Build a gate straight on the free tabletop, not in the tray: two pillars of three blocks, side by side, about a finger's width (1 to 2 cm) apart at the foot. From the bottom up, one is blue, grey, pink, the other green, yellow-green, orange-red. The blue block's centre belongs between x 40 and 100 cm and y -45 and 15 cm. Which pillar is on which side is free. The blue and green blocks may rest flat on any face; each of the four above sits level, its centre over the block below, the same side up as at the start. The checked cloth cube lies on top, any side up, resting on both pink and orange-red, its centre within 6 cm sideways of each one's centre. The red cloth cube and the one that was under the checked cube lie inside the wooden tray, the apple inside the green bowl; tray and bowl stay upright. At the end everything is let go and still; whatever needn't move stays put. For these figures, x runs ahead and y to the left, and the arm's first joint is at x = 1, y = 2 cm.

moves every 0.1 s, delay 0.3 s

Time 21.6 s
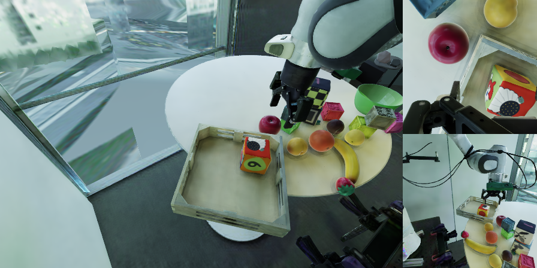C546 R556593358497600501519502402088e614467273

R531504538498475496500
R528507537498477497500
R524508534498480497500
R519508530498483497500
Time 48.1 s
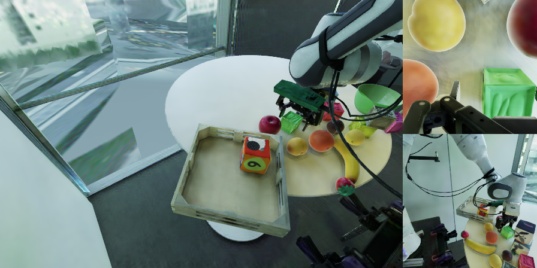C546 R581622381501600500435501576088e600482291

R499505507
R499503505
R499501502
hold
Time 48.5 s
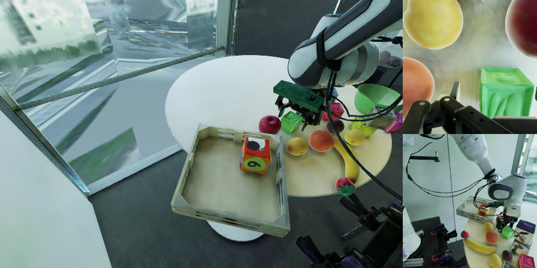C546 R581623383500600500434500575088e599483292

hold
R500498498
R500498498
R501499498
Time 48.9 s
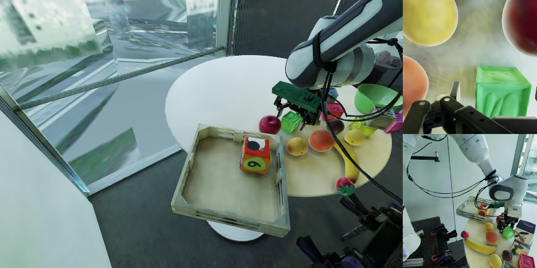C546 R580624384501600500433500575088e598485293

R501499498
R501499498
R501499498
R500499498
R500499498500500500460
R500499498500500500460
R500499498500500500460
R500499498500500500460
R500499498500500500460
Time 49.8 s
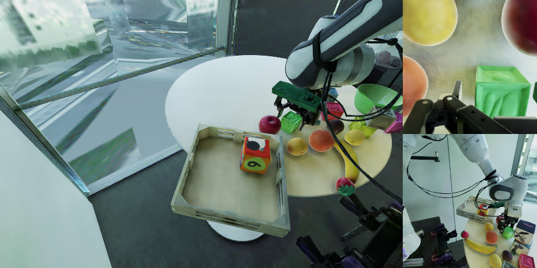C546 R580624384500600500433500575079e598484293

R500499498500500500460
R501500497500500500460
R501500498500500500460
R501500498500500500460
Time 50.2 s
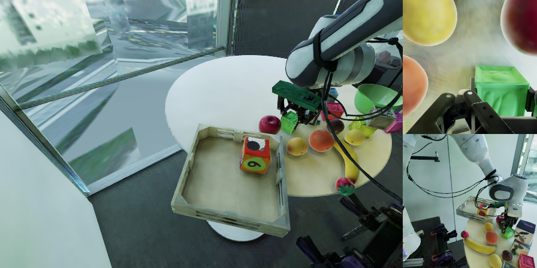C546 R580624384500600500433500575050e598484293

hold
hold
hold
hold
hold
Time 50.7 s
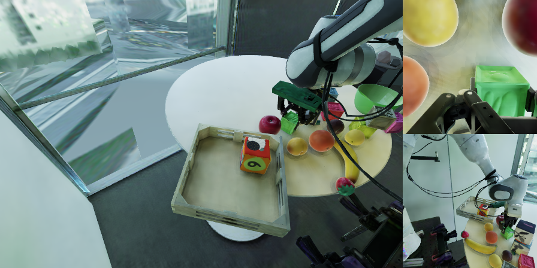C546 R580624384500600500434500575050e599484293

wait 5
R499489501
R499478501
R500462501
R502449499
R503436496
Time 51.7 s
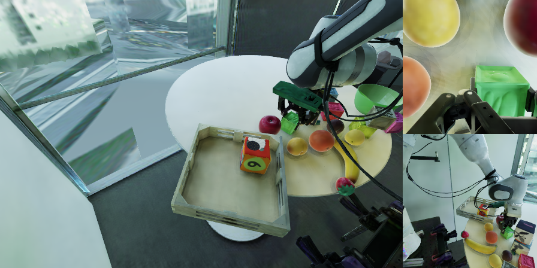C546 R580623383500600500434500575050e599483292

R504428494498502498490
R504424493498502498490
R505423493498502498490
R505423494498503498490
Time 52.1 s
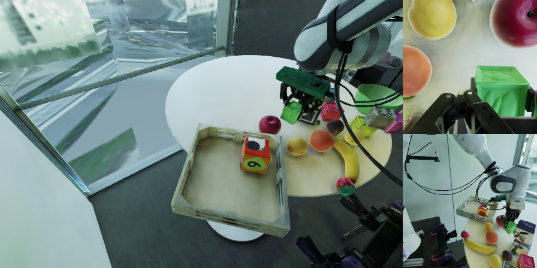C546 R579610385499600502432497573050e603478287

R505424496498503498490
R510438504498496497490
R514452511498489496490
R519471518499482496490
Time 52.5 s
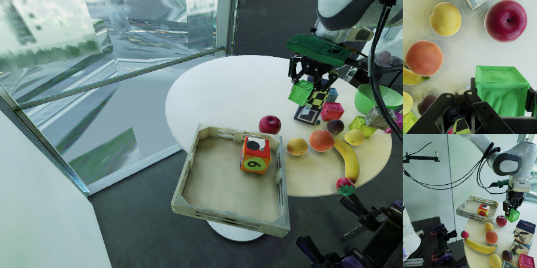C546 R579588384497600502432497573050e611470279

R523484523499477496490
R525492526499474495490
R525496528499473495490
R523498529498473495490
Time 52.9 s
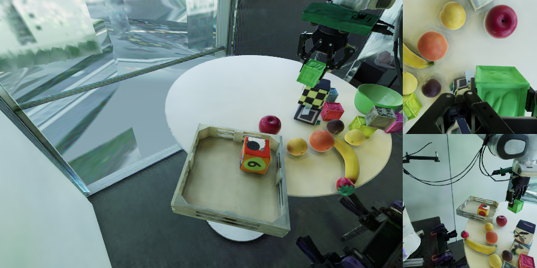C546 R581574385496600502423496564050e616467275

R521499530498473495490
R520500530498473495490
R519500530498472496490
R518501530498472497490
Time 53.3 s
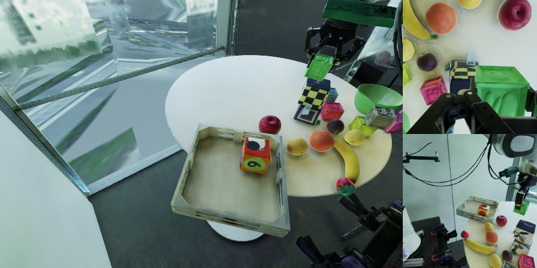C546 R588572390497600502409496541050e617468277

R518501530498472497490
R517502530498473497490
R517503529498473498490
R516504529498473498490
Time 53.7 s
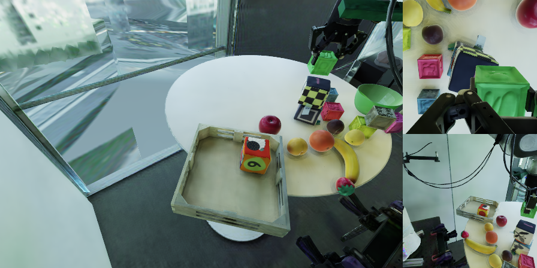C546 R593572397498600502401498513050e616470282

R517505529498473498490
R517505529498473498490
R516506529497473498490
R516507530497473498490
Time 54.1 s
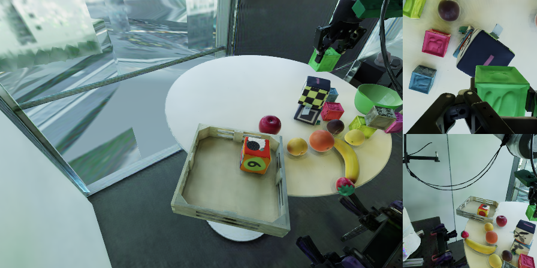C546 R599572403498600502401499484050e616472287

R516508530498473498490
R516509530498473499490
R517510530498473499490
R517511530497473499490
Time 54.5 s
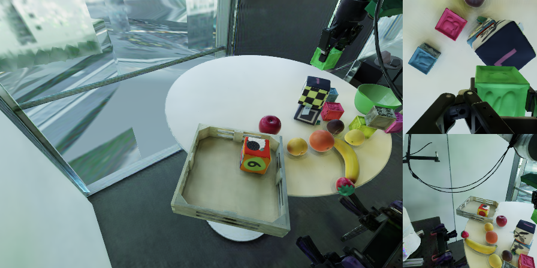C546 R604573409499600502410500457050e616476292

R517512530497472499490
R516514530498472499490
R516515530498472499490
R516518529498473499490
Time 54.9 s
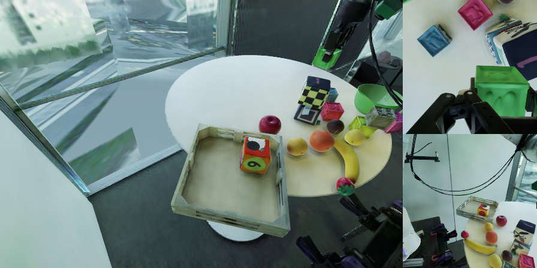C546 R609576415499600502426500433050e617479297

R517520529498473499490
R518525529498473498490
R518529529498473498490
R516537527498476498490
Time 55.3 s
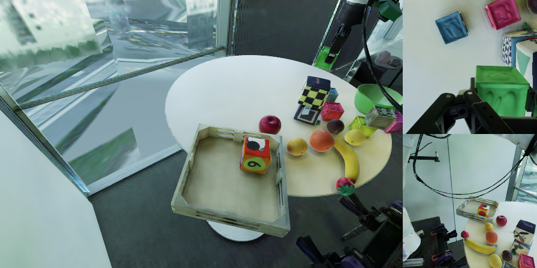C546 R614580421499600502448501415050e619484304

R514543525498479498490
R510548521499487498490
R507551518500492498490
R504538516501496498490
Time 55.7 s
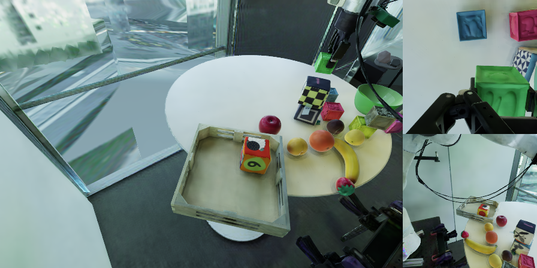C546 R618587426498600500472500404050e621491310

R503534513
R502530512
R503529511
R503523511
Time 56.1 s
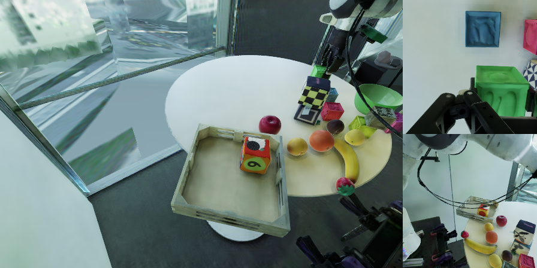C546 R620600428499600499480499402050e622497315

R504522510
R503519510
R503518510
R503517509
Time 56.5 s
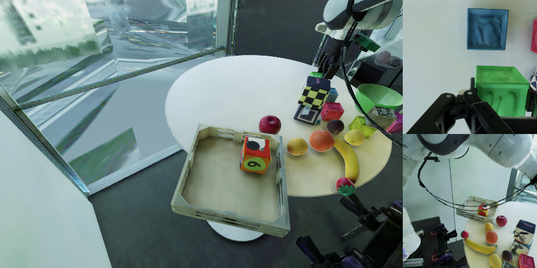C546 R620607428500600499481499402050e621500316

R502517509
R502516509
R502516509
R502516509
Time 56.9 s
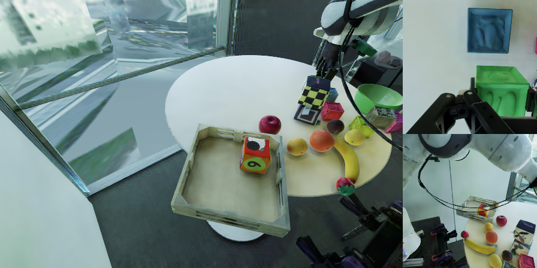C546 R620611429500600499481499402050e621502317

R502513509
R502510509
R502507509
R502506509
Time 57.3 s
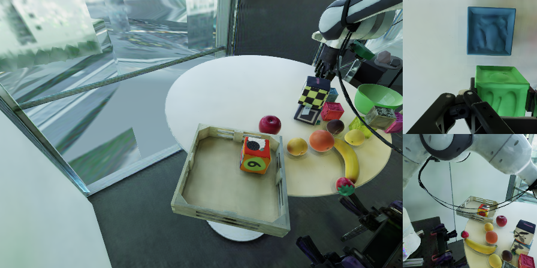C546 R620614429500600499481499402050e621503318

R502505509
R501505507
R501503504
R500501502
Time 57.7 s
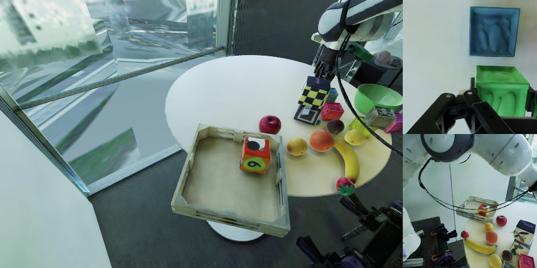C546 R620615429500600500481500402050e621505319

hold
R499498498
R499498497
R500499497
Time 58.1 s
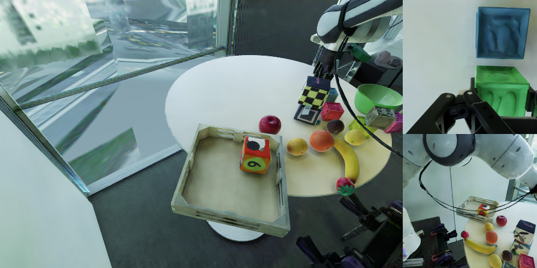C546 R621617431500600500481500402050e622507320

R500499497
R500499497
R500499497
R500499497
R500499497
R500503496
R499508495
R499508495
R500511496
R500512498
R500513499
R500514500
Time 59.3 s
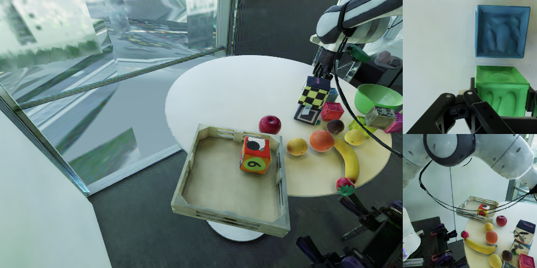C546 R620617431500600500481500402050e621507320

R500512501
R500511502
R500510503
R500508504
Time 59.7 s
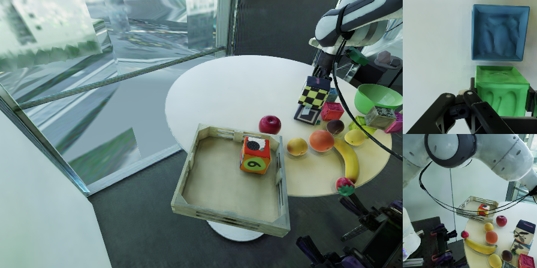C546 R620620430500600498481498402050e621508320

R500507505
R500506505
R500505505
R500504505
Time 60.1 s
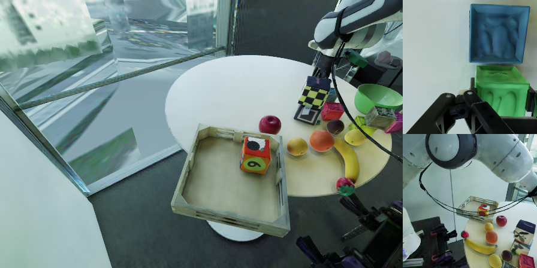C546 R620621429500600497481498402050e621509321

R500504505
R500504504
R500504502
R500502501
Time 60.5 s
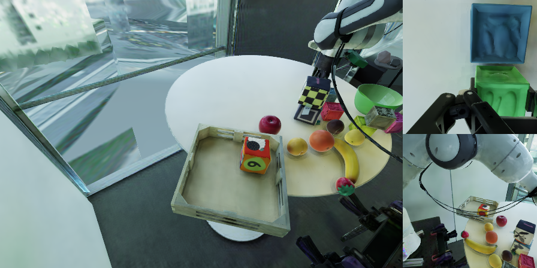C546 R620622430500600498481498402050e621509321

hold
hold
hold
hold
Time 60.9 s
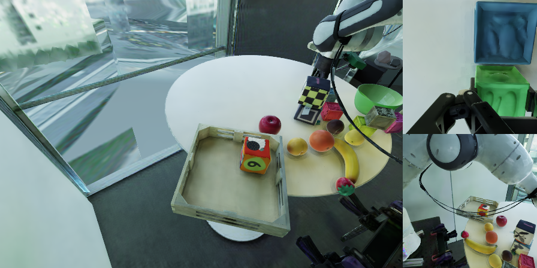C546 R620623431500600500481500402050e621509321

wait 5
R500499499499500500538
R500499499499500500538
R500499499499500500538
R500499499499500500529
R500499499499500500519
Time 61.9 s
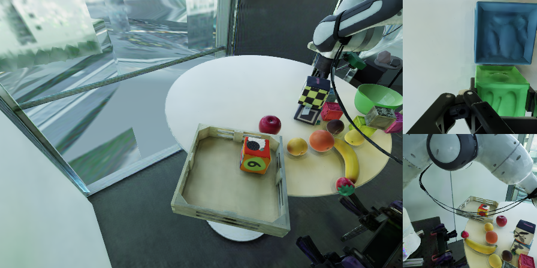C546 R620623431500600500481500402055e621510321

R500499499499500500509
hold
hold
hold
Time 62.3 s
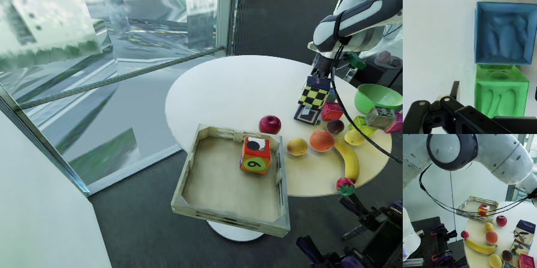C546 R620623431500600500481500402088e621510321

hold
hold
hold
hold
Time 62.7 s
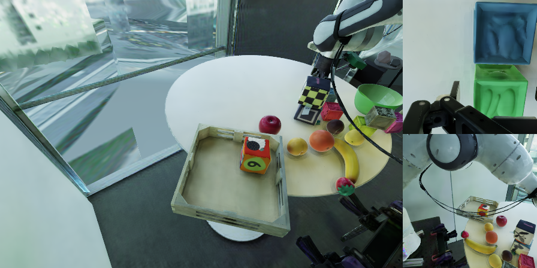C546 R620623430500600499481499402088e621510321

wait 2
R501485500
R501469500
R504451494501501500500
R507437489
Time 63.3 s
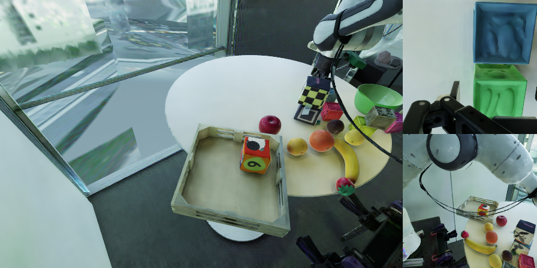C546 R620623430500600499481499402088e621509321

R512439479500502499500
R516447469
R520460460499503498500
R522470455499504498500
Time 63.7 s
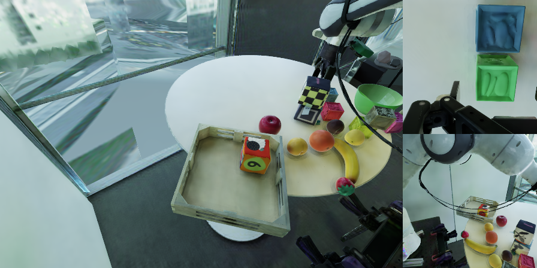C546 R620610431498600500481500402088e622503318

R523479450499504498500
R524483448499504497500
R524487447500504497500
R524490448502505497500
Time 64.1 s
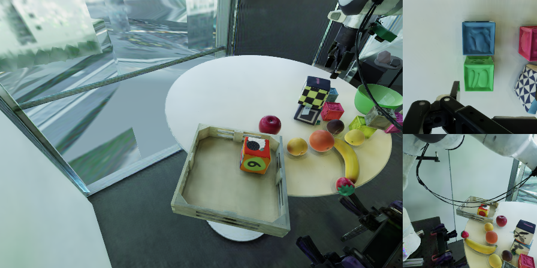C546 R625596424497600499478499403088e624492311

R524494448503505497500
R524497448503505497500
R524499448503506498500
R524501448503506498500
